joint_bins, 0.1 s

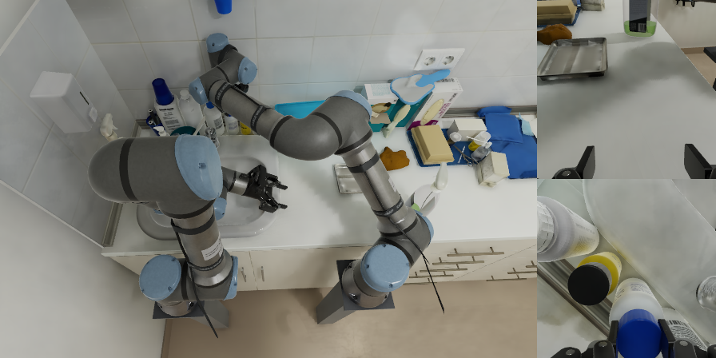R joints -47 -139 -48 -84 90 178, 682 149 131, 0 -1 -100, -70 71 0, 37. L joints -90 -104 -148 -28 30 100, 303 -61 62, -8 -87 -49, -100 9 0, 78. Camera -195 12 1015, 52 -1 -85, -4 -100 -1

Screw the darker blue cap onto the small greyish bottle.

128 128 128 128 128 127 140 128 128 128 128 128 128 227
